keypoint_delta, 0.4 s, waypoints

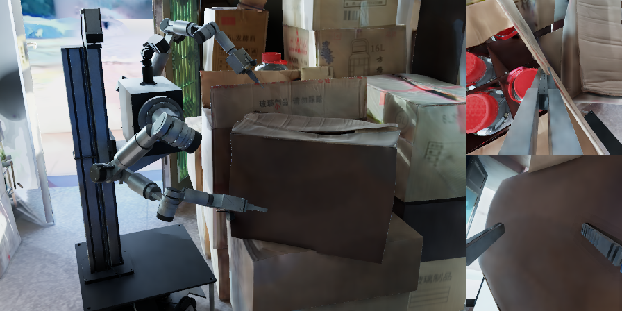R 77 699 1382, 86 37 36, -48 35 80, 92. L 114 371 1854, 64 75 -17, -27 1 -96, 0. Camera 1395, 0 34 94, 100 0 0

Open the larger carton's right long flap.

R500500500 L514488439495504500495504500
